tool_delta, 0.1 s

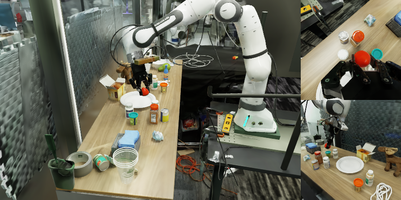R -30 620 1221, 25 90 -36, -78 -3 -62, 39. Camera 769, 0 48 88, 100 0 0

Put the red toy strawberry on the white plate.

R453483489505498497461
